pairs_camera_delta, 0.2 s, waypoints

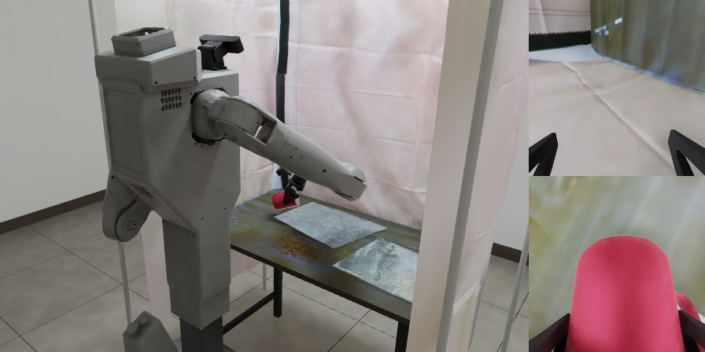R 99 95 2022, -50 77 40, 22 -33 92, 79. L -186 -30 2013, 52 35 78, -37 91 -17, 89. Camera 885, 0 -94 -34

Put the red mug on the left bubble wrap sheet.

R: position x=+23 y=-14 z=-10 rotation rx=-1.8 ry=+4.6 rz=-8.6 grip=-15 | L: grip=-1
